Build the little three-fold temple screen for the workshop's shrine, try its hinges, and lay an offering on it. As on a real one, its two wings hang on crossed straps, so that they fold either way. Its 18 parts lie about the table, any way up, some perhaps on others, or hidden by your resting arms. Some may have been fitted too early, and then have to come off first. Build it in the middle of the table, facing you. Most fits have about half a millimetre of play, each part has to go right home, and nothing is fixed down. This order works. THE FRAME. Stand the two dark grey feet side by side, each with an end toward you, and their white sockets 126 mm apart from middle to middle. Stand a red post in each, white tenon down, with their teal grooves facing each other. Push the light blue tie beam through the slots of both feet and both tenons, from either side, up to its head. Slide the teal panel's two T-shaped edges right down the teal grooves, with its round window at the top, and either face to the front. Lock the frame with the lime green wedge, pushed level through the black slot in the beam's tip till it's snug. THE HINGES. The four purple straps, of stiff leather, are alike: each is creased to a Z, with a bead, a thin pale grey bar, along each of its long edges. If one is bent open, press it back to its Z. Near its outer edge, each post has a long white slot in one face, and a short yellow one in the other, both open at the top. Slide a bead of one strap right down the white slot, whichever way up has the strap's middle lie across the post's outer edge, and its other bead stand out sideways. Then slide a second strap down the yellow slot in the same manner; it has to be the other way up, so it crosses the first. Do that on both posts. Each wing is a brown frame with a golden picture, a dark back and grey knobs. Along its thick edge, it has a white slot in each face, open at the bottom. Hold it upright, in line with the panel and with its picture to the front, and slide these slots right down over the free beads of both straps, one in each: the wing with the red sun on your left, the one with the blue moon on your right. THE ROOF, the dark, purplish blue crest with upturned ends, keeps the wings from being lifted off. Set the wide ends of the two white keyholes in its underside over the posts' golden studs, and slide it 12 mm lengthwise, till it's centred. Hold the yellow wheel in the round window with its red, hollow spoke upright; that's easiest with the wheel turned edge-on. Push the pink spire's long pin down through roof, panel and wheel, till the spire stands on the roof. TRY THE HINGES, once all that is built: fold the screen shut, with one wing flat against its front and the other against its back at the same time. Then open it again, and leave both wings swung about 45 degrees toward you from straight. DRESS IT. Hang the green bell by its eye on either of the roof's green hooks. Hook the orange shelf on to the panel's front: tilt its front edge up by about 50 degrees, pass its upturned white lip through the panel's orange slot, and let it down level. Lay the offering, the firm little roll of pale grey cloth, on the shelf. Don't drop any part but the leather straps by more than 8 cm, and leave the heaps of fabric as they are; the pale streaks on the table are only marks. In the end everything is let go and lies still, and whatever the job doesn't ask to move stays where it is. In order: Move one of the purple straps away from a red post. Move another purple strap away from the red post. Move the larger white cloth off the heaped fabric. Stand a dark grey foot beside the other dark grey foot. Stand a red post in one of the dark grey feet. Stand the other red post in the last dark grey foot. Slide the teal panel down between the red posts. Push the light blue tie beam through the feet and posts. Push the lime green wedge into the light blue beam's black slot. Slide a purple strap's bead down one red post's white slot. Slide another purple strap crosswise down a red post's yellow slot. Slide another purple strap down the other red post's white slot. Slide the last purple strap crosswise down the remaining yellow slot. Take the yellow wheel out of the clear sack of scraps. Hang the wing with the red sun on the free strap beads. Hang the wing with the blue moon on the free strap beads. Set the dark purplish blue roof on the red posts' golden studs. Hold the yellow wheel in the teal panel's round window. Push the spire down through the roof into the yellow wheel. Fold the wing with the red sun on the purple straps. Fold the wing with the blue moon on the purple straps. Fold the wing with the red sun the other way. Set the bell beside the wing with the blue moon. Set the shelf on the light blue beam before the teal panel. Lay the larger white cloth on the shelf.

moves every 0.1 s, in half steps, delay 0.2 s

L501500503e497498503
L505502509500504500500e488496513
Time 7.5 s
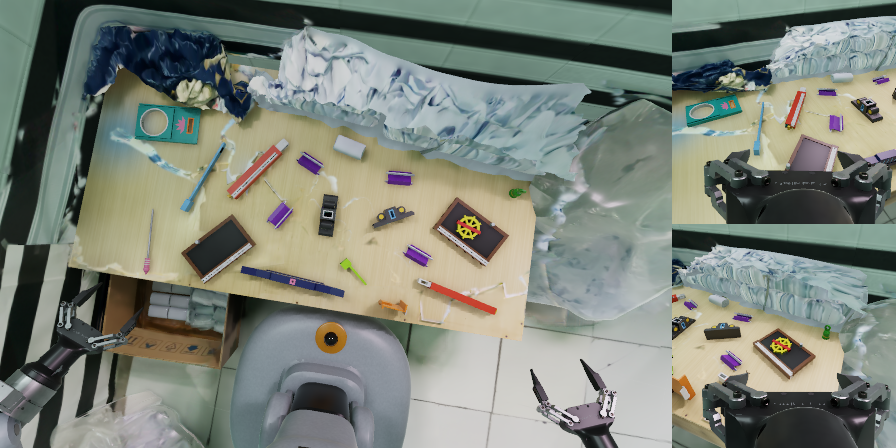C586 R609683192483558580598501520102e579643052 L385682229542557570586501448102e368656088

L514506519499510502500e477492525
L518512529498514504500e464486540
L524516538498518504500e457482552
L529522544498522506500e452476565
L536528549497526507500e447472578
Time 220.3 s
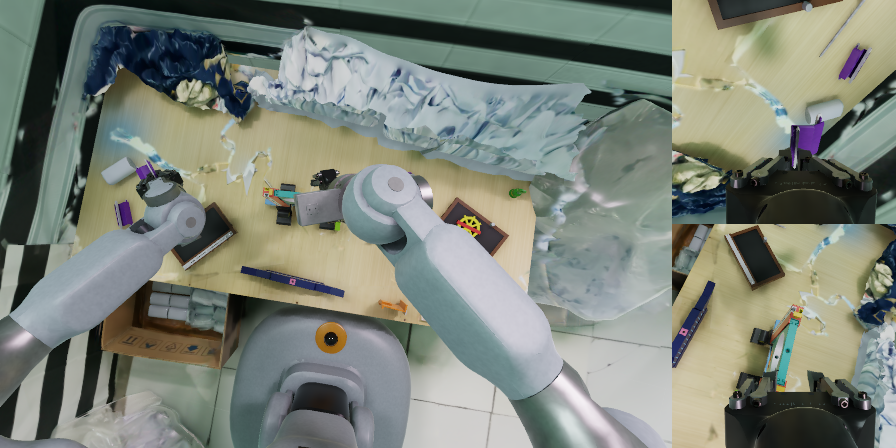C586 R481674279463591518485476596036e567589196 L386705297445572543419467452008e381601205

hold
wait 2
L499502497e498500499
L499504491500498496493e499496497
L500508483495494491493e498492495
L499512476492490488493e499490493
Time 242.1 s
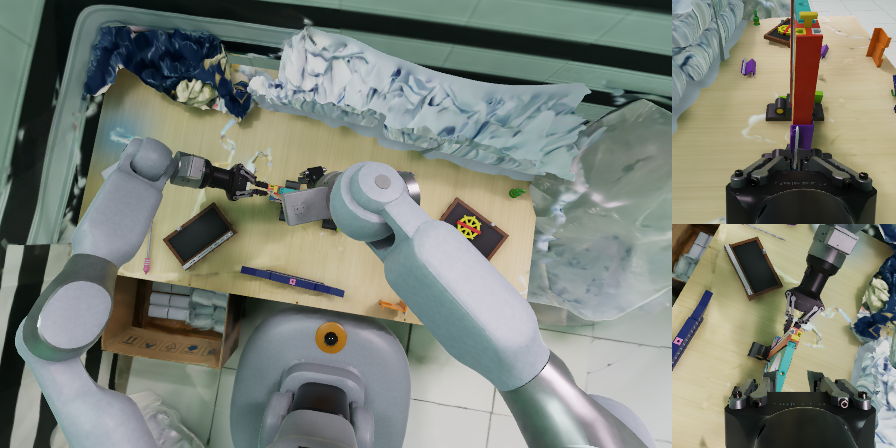C586 R480673280463591518485475596036e566591198 L459723287576563486480502402008e396627221

hold
hold
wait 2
L500502500500500500514
L500500500500500500509
L499498502500500500506
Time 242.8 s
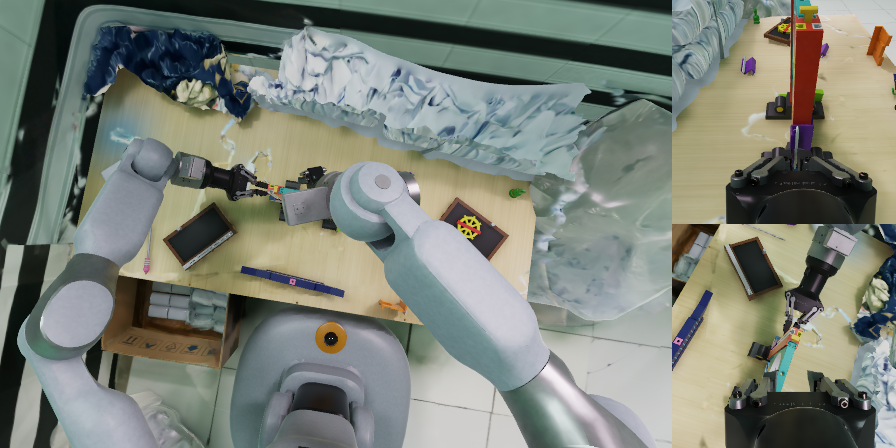C586 R480673280463591518485475596036e566591198 L459724287576563486480502402011e396628221

L497496501
L474476507
L449456509
L459464516
L487486510
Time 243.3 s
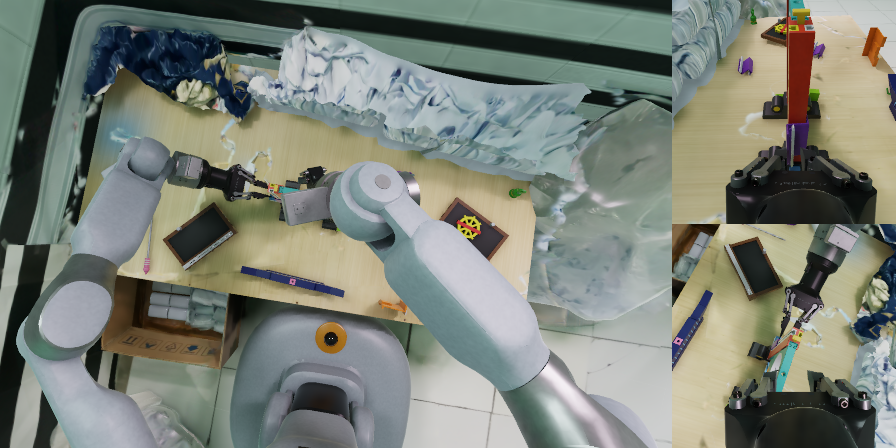C586 R480673280463591518485475596036e566591198 L454720287576563485479501402017e395628221

hold
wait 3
L499498502499498502500e498494499
L493498506498490510500e491476494
L482496512499482519500e483452484
L468496515499476528500e475436477
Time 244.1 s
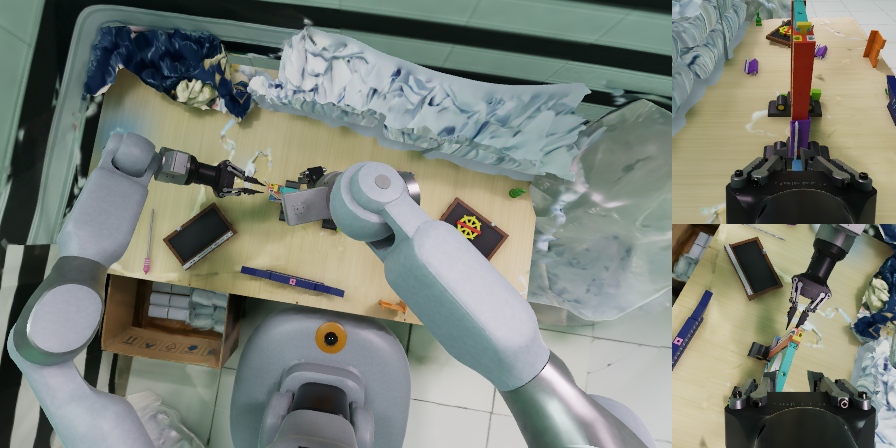C586 R480673280463591518485475596036e566591198 L452719289574566488483501401017e392623219

L450500512503472536500e470424466
L432500509509470542500e465418458
L413498506515472547500e463418448
L408490504522478548500e464426444
L409480502525482545500e467436443
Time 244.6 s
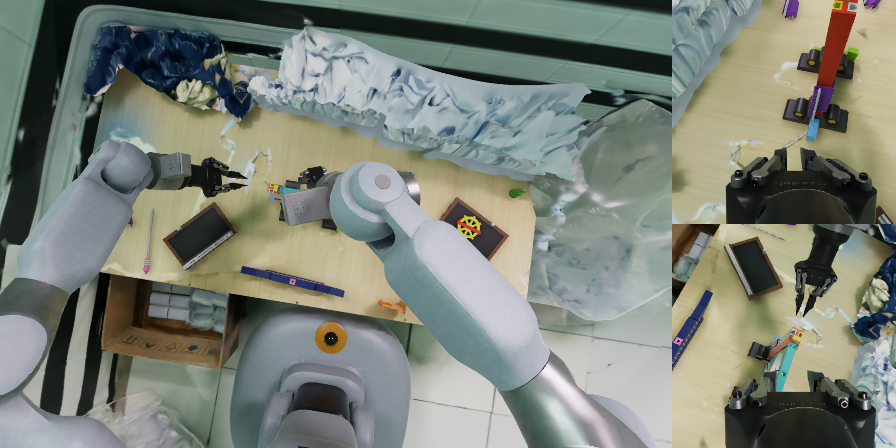C586 R480673280463591518485475596036e566591198 L435720295546588511510507401017e385607211

L420472500525488538500e470448447
L441470497522492531500e476462458
L467478497515496517500e485478472
L489492495504500506500e494492489
L493500497
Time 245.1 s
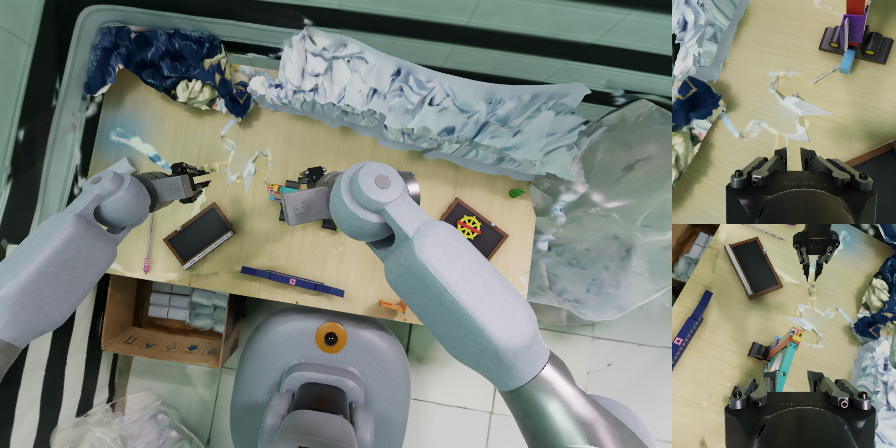C586 R480673280463591518485475596036e566591198 L417715297515593533515531406017e379595201

hold
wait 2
L488502504503500503500e496502498
L461512512508498507500e493506497
L424524521512494513500e488512497
L384538524515492521500e483520495
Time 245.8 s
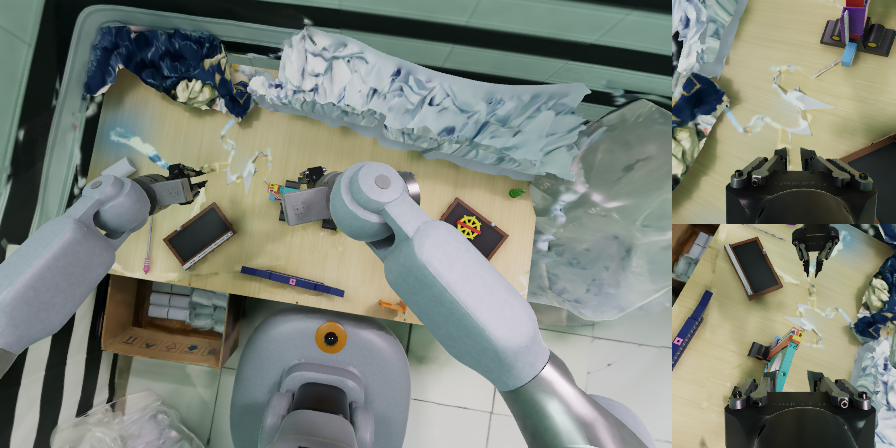C586 R480673280463591518485475596036e566591198 L413715298512593536514534407017e377596199

L353542527520494530500e477526493
L331542522522496535500e474530489
L322538514525498538500e470532488
L315532504528502542500e469534485
L320528491528508544500e468538483
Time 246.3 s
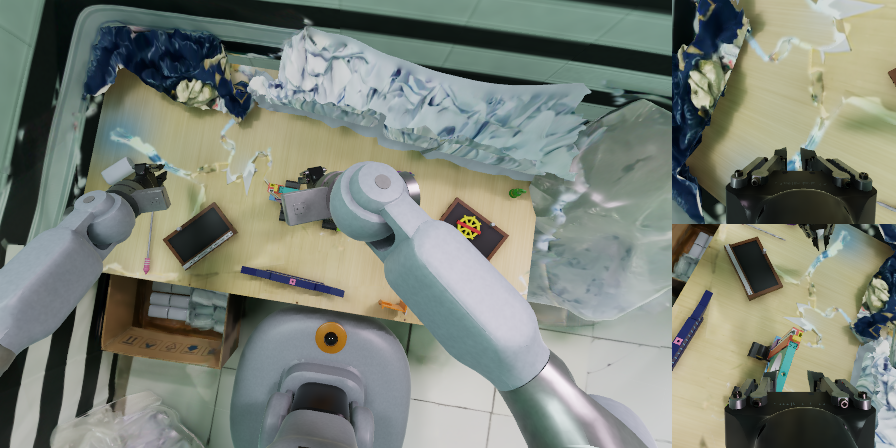C586 R480673280463591518485475596036e566591198 L376723306486582555504556417017e372602197

L333522480525514545500e467540480
L356518467523520544500e467540476
L384518455519526542500e467540474
L415524439515530538500e468538472
L446526431512536533500e471536471
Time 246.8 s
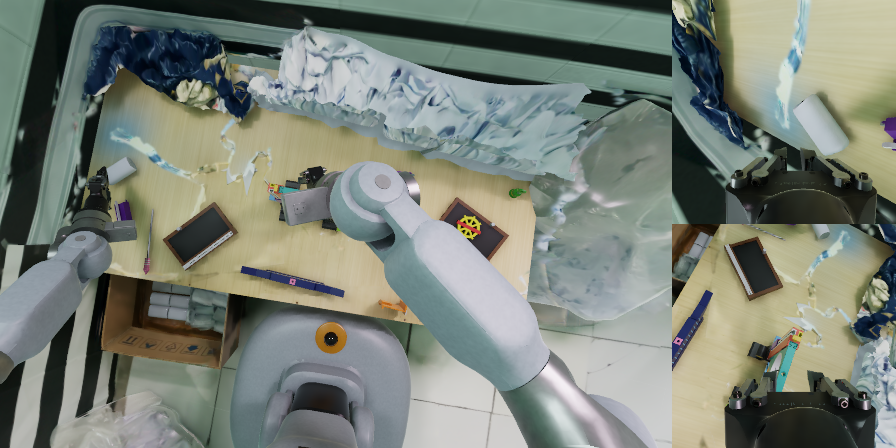C586 R480673280463591518485475596036e566591198 L337727302470555578465569437017e364611191

L470532419510540528500e473534470
L491536412506540522500e475530471
L508540406501538518500e479526472
L521538407501536513500e483522474
L525536411499532508500e484520476
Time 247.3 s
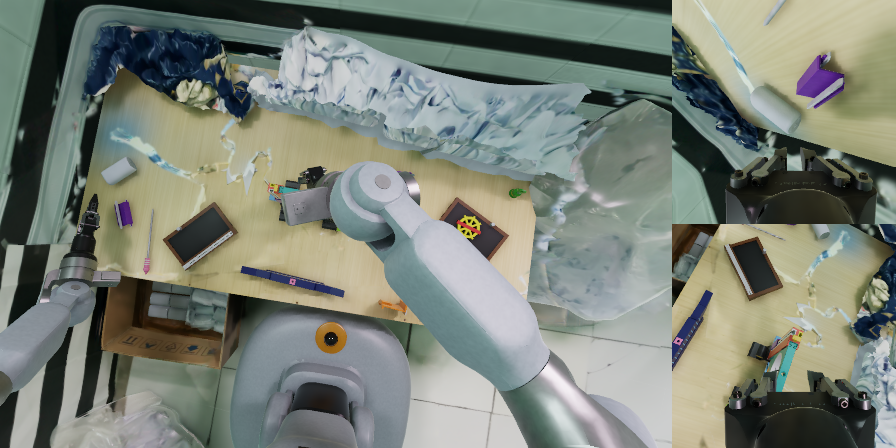C586 R480673280463591518485475596036e566591198 L333734283491541591430562465017e357619184

L522530420498526506500e489514480
L518520440499520502500e493510486
L511514463497512501500e495506491
L502508484e497500497
hold
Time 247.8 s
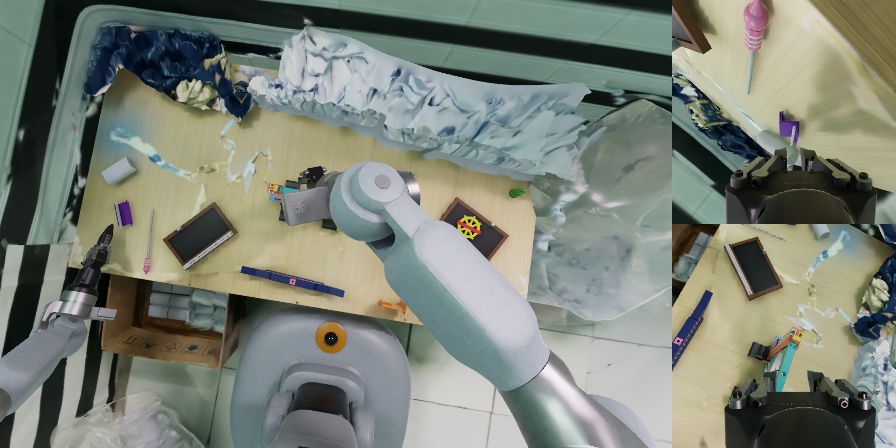C586 R480673280463591518485475596036e566591198 L339740266509542590421559481017e354623179

hold
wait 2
L501502507
L503506514501500503500
L503510525
L502514531
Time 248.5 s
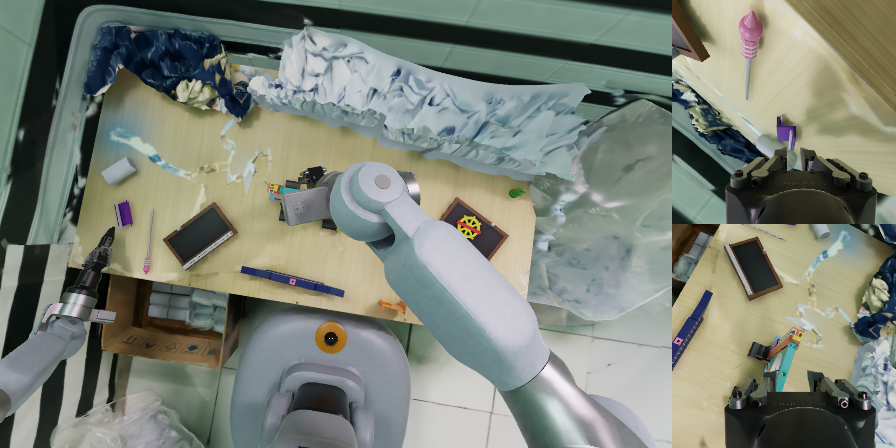C586 R480673280463591518485475596036e566591198 L339741267509542590421558481017e354624180

L502512531
L501510524
L501508520
L500506511
L500504511
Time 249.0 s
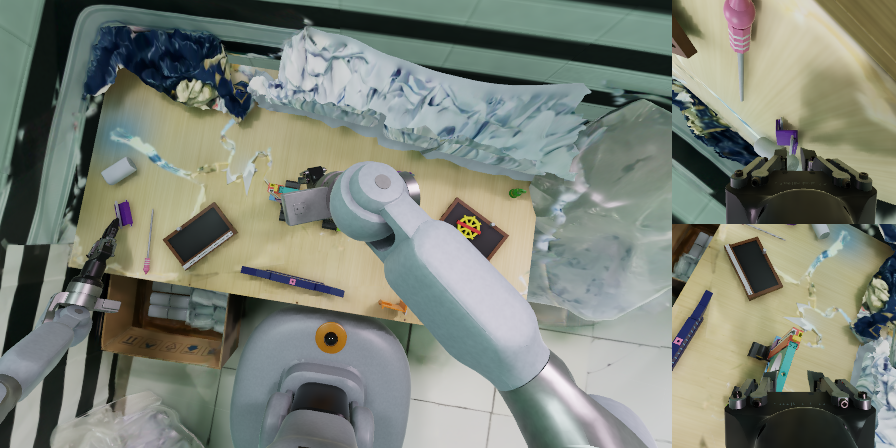C586 R480673280463591518485475596036e566591198 L340744273509542591421558481017e355627182

L500504511
L502504512
L500504511
L500504511
L500504511
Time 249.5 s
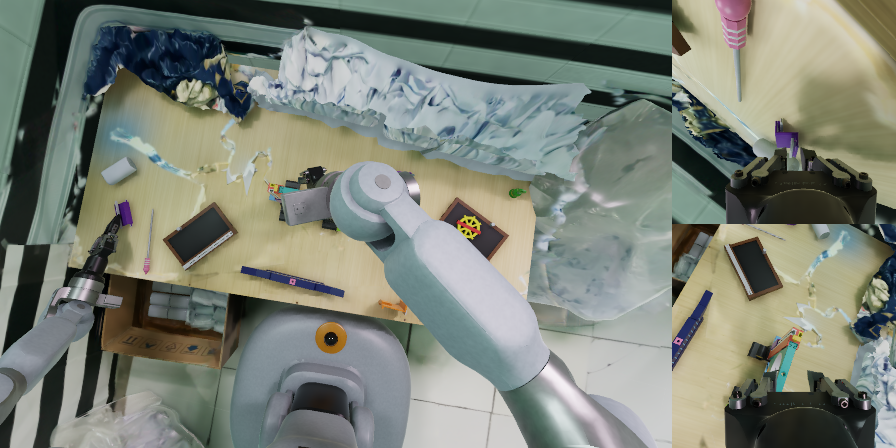C586 R480673280463591518485475596036e566591198 L340745275509542591420558481017e356629184

L501504509
L500502504500500500483
L499500502500500500483
L500500500500500500492
L500500500500500500493
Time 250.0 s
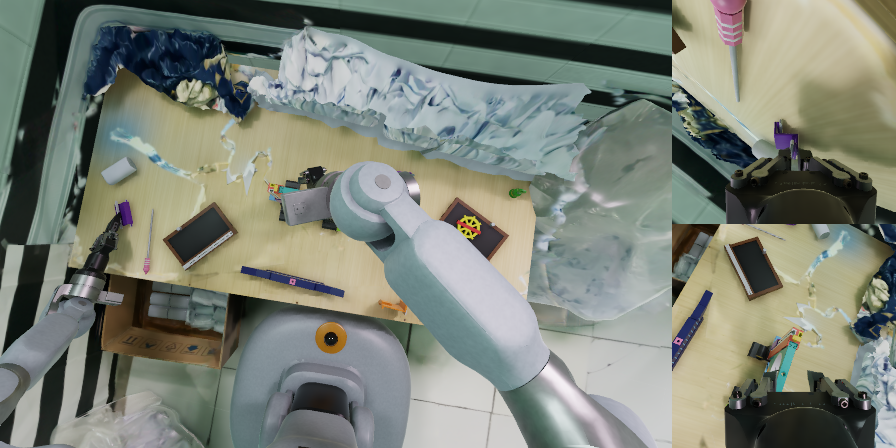C586 R480673280463591518485475596036e566591198 L340746277509542591420558481008e357630185

L500500500500500500493
L500500500500500500493
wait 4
L502496501e500496500
L507486503e501484503
L516470504500504500493e505470504
L518454503e506456502
L514444497500504500493e505444498
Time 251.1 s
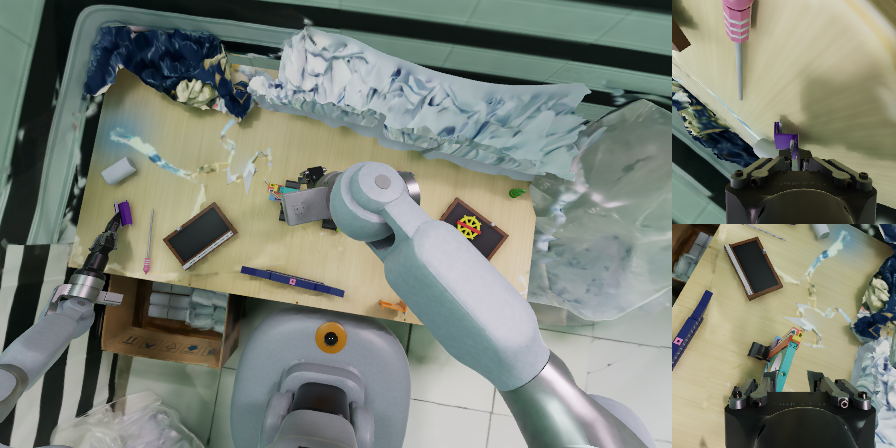C586 R480673280463591518485475596036e566591198 L342743277509542590420557482008e357626185

L508438490e507438494
L500432483e506434485
L493432475e505434478
L488438471500498500493e502440473
L484448470500496500493e502448473
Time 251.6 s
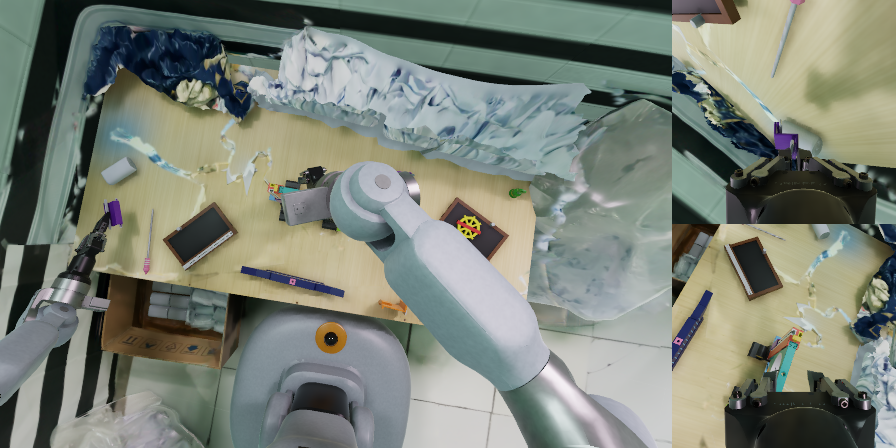C586 R480673280463591518485475596036e566591198 L342727274511542590420557483008e359612184

L487460473e502460475
L492474482501496498493e500476483
L499488493e501488492
L503498499
hold
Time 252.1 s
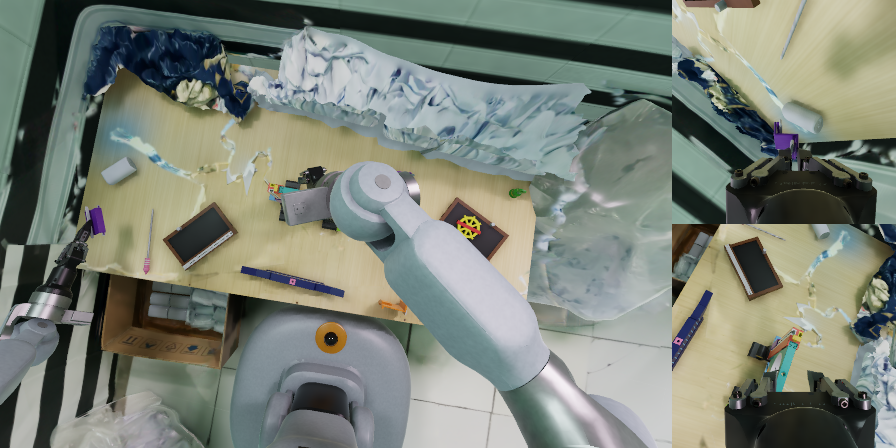C586 R480673280463591518485475596036e566591198 L340718269508541591421558481008e359603179

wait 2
L501492509e503494499
L499466534505490498493e506482496
L499430566509480493493e512464492
L507396589513472488493e516448483
L513370596515468484493e519438473
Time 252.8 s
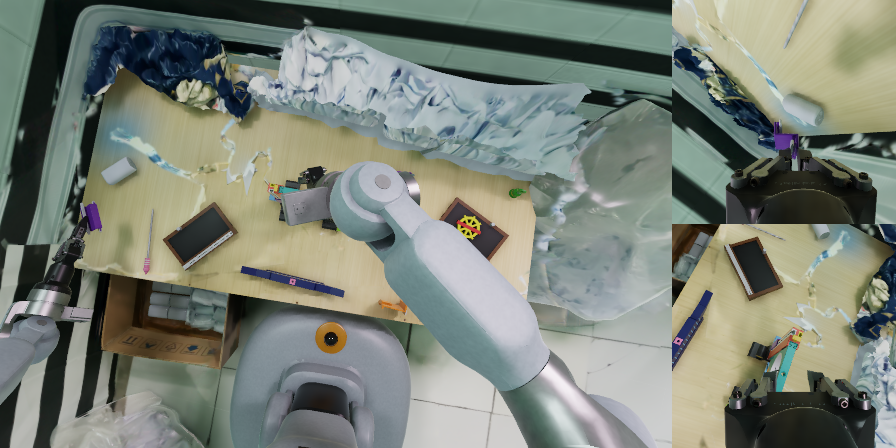C586 R480673280463591518485475596036e566591198 L338712275501539592424560475008e360599177

L527352589513466479493e522430462
L539344570511466474493e524426447
L557344547508470469493e525426434
L572356520503476467493e525432424
L582368499501482466493e524440415
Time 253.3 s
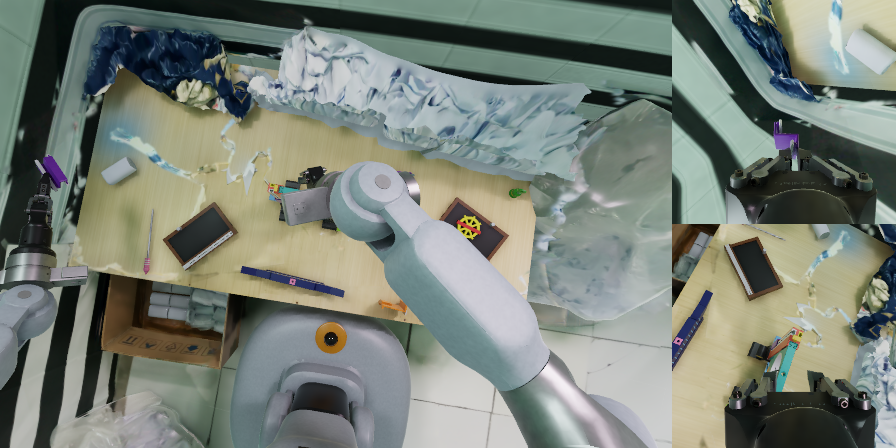C586 R480673280463591518485475596036e566591198 L342677294477534591449575458008e366583166

L588386480498486469493e522452414
L587408466496490472493e521462418
L580426463496494477493e519472428
L561450467496498483493e513484443
L539468479497500490493e508492464
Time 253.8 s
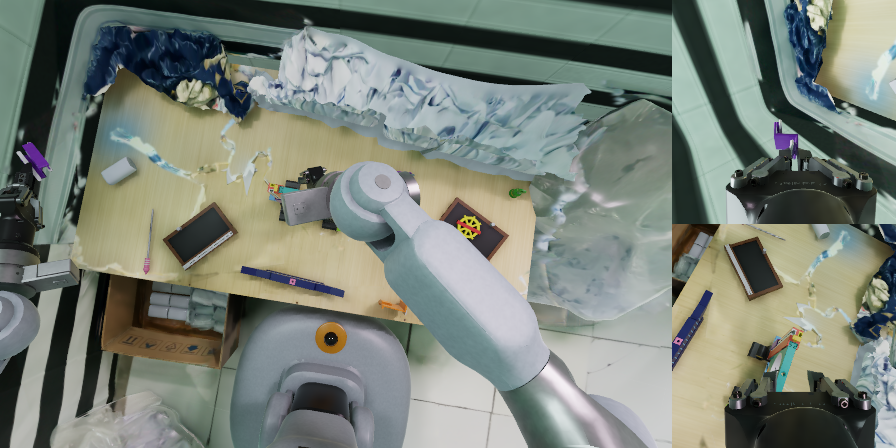C586 R480673280463591518485475596036e566591198 L361652289474545585477583449008e371571149

L518488492e503496486
L507496499
hold
hold
hold
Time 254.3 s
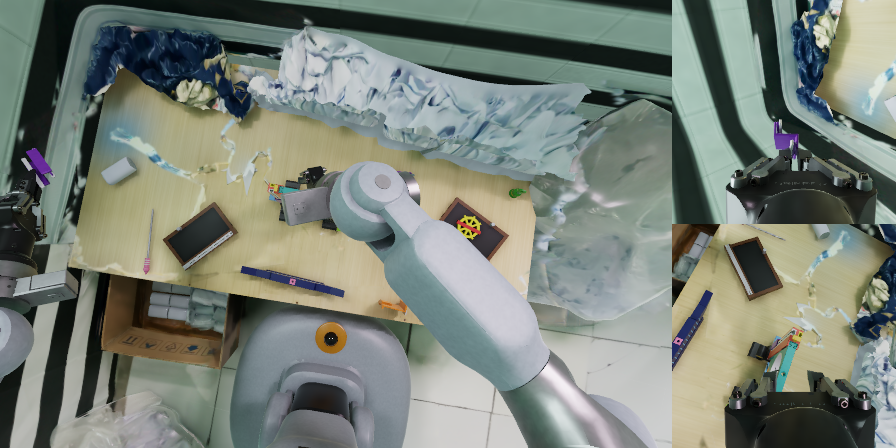C586 R480673280463591518485475596036e566591198 L366648286476547585481583448008e373569143

L501502503498500499493e503498503
L500510506493498497493e507494516
L499520513485496494493e513488531
L505528519478494491493e520486547
L517536526472494489493e525484562
L537540530467496485493e529486577
L563546532463500479493e534490587
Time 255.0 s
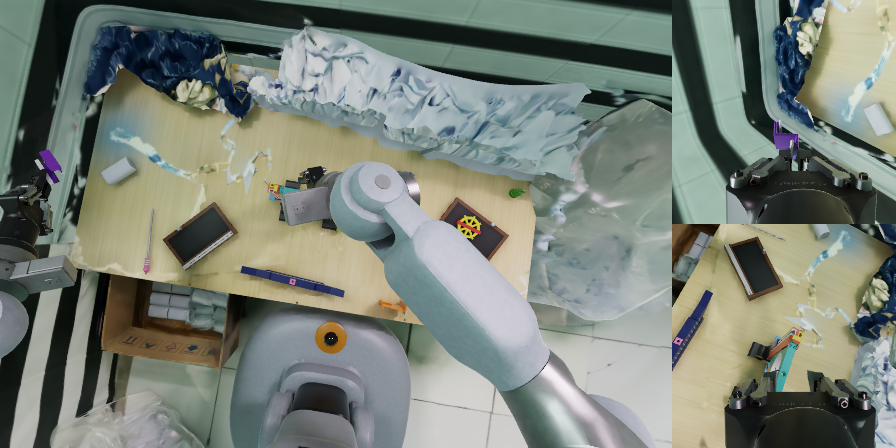C586 R480673280463591518485475596036e566591198 L368655288477563574490574434008e377567152

L590548532462502476493e537498595
L618552529461506473493e540506603
L646554523458512470493e541516605
L663552512457516467493e542526608
L676544503458518466493e542534604
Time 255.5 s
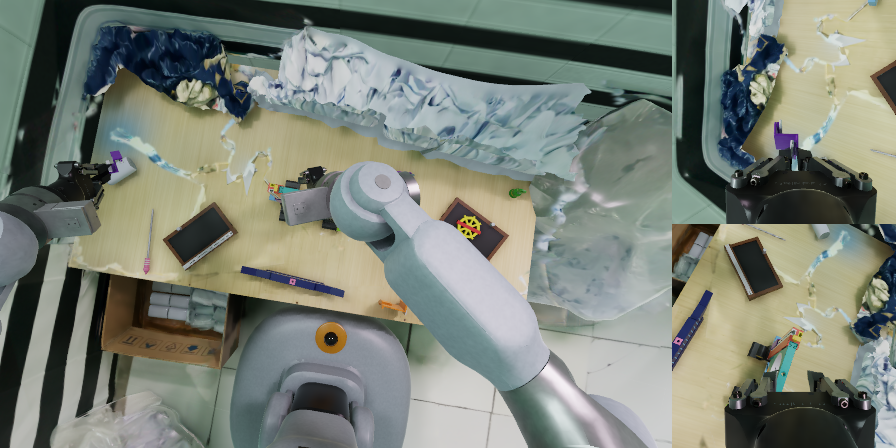C586 R480673280463591518485475596036e566591198 L396669292499589545502545411008e386567175

L678536493460520466493e540542598
L673528484462522465493e537548589
L657520475466524467493e533550578
L632510474471522471493e527548565
L604504478477518476493e523542550
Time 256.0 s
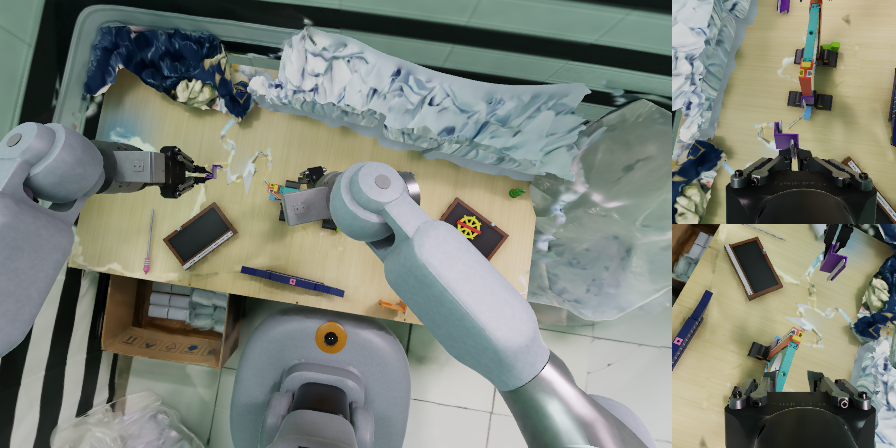C586 R480673280463591518485475596036e566591198 L441677287534594505492509401008e396576197

L576502483484512481493e518532535
L542500491491508490493e509520521
L513500499e503508508
hold
hold
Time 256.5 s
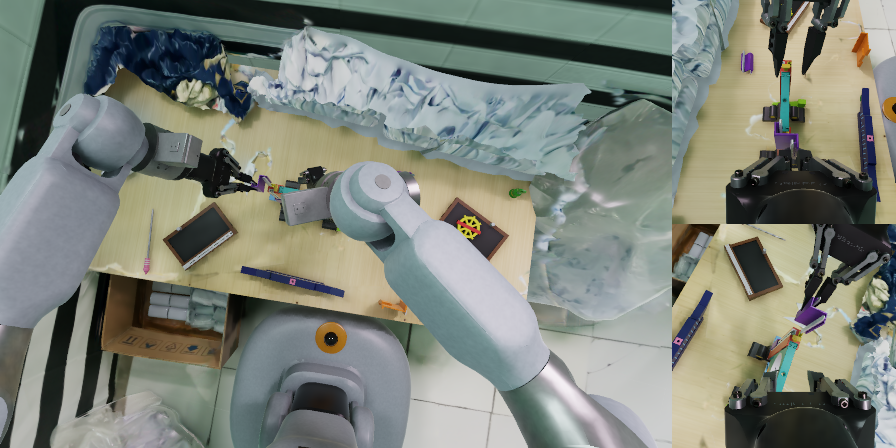C586 R480673280463591518485475596036e566591198 L458677283547588489482498402008e400583207

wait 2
L502502501501500498493
L502502501502500494493
L502506501
L500508500
L501510498
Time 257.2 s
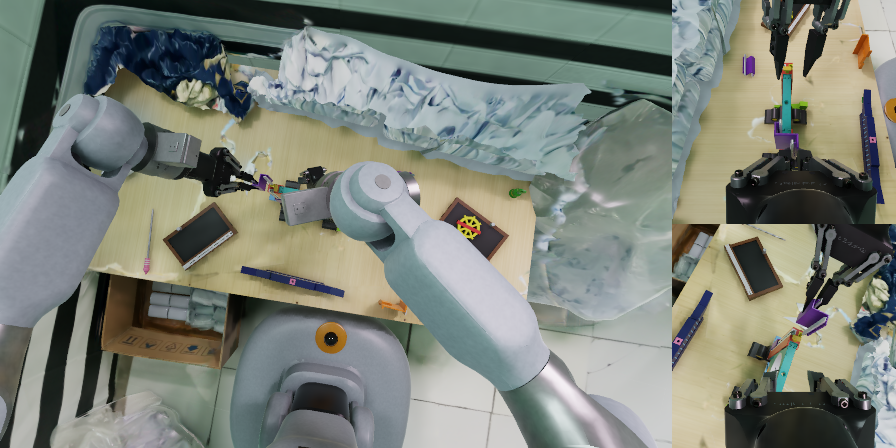C586 R480673280463591518485475596036e566591198 L458678283548587490482499402008e399584207

L501510498
L500510500
L498510499
L498510499
L498510499
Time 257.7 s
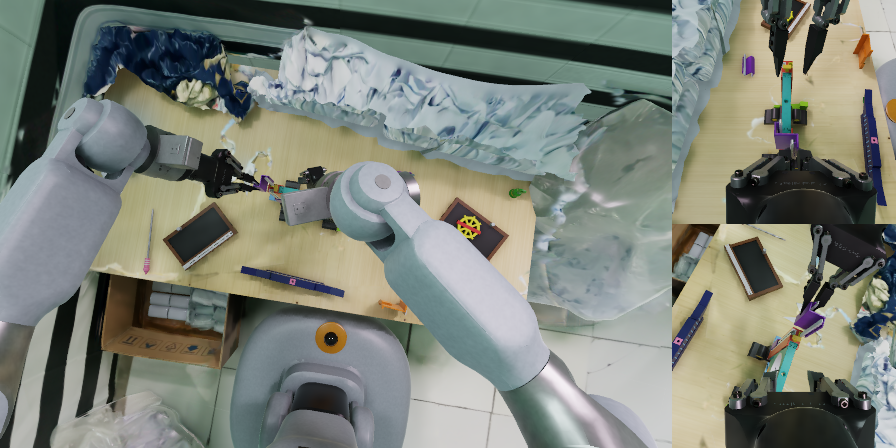C586 R480673280463591518485475596036e566591198 L458680283549587490482499402008e399585207

L498510499
L496508498
L498504499
hold
hold
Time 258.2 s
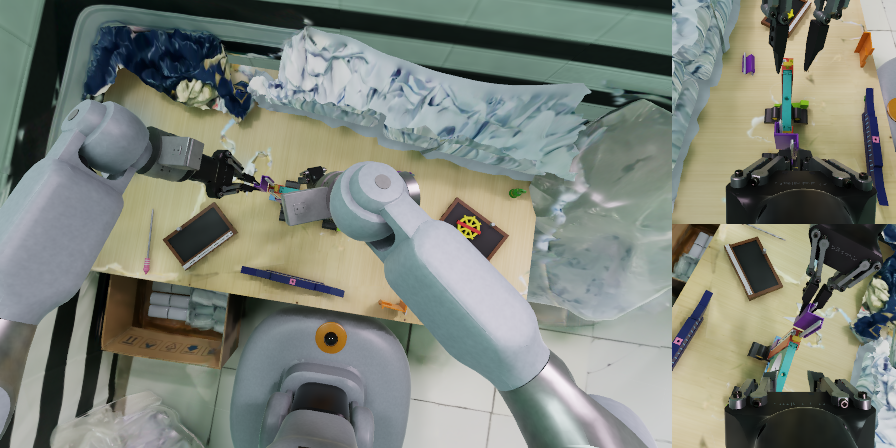C586 R480673280463591518485475596036e566591198 L458681283549587490482499402008e399585208

L500502500500500500504
hold
L500510500
L500518500
L501522498
L501522498
L501522498
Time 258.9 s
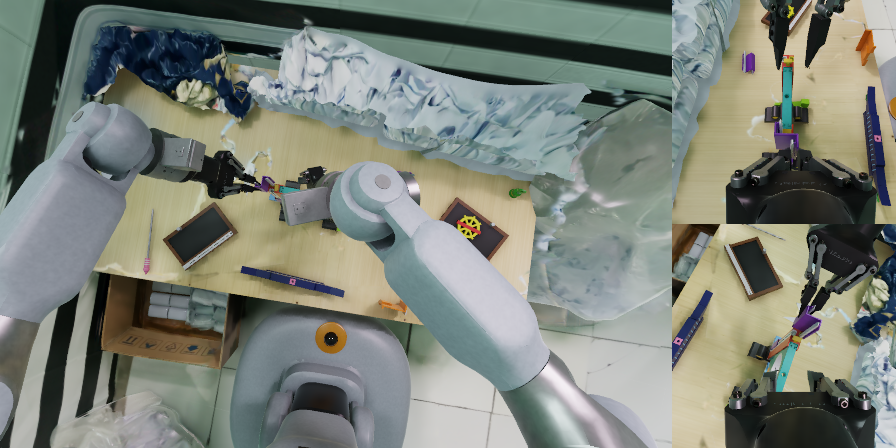C586 R480673280463591518485475596036e566591198 L458684283549587490482499402009e399586208

L501522498
L500520500
L500516500
L500514500
L500508500
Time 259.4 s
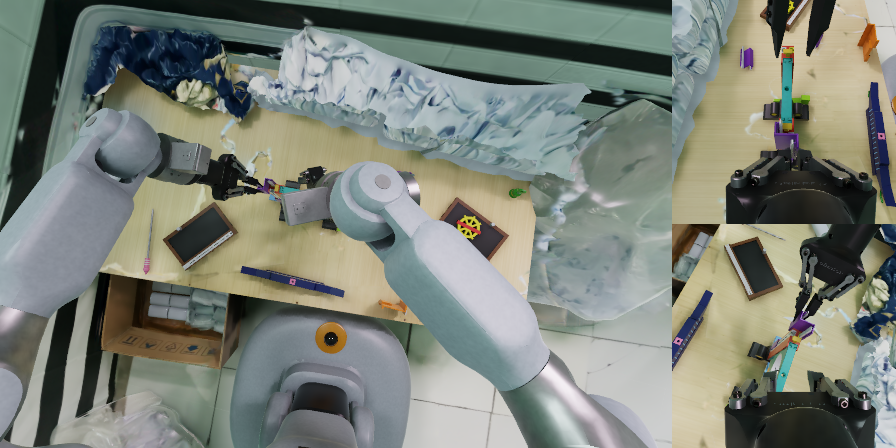C586 R480673280463591518485475596036e566591198 L458689283549587490482499402009e399588209

L498508499
L500508500
L500510500
L500510500
L500508500
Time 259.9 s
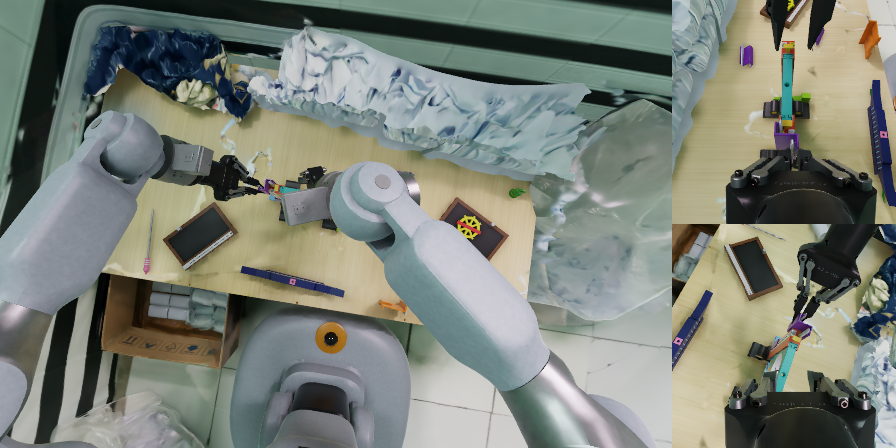C586 R480673280463591518485475596036e566591198 L458691283549587490482499402009e399589210

hold
hold
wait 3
L500502500503502499500
L500520500
L500534500
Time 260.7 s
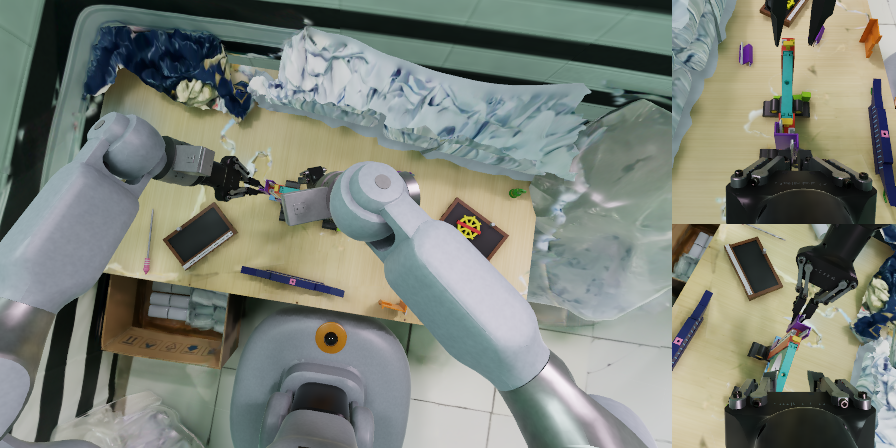C586 R480673280463591518485475596036e566591198 L458692283549587491481500402009e399590211

L499538497501500498500
L499534497
L499526497
L499524497
L500520500
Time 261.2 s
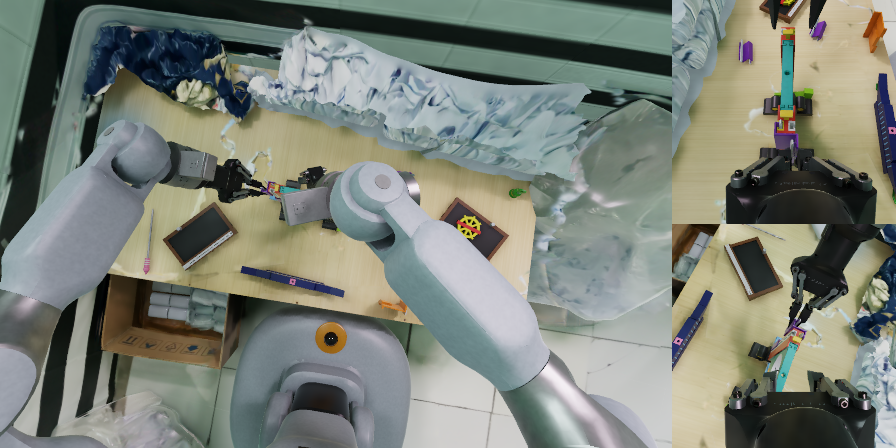C586 R480673280463591518485475596036e566591198 L458699283550586491481501402008e398592212

L500514500
L500512500
L500510500501500498500
L500508500
L500506500
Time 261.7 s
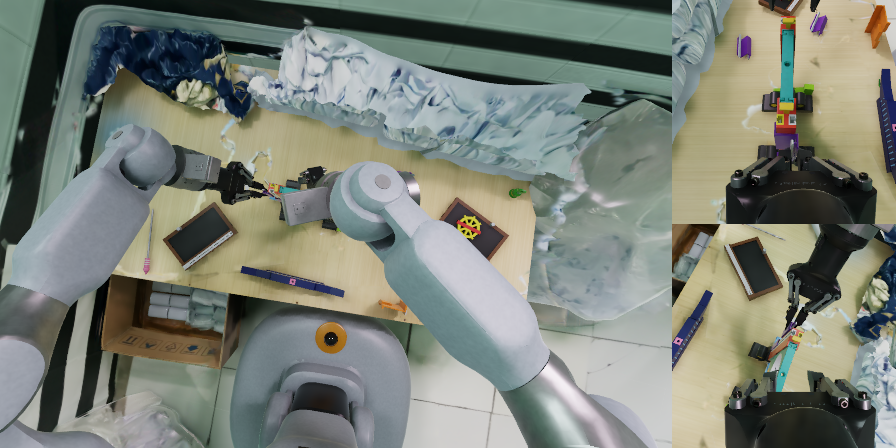C586 R480673280463591518485475596036e566591198 L458703283550586491481501402008e398594213

L500504500
L500504500
L500506500
L500506500
L500506500
L500504500
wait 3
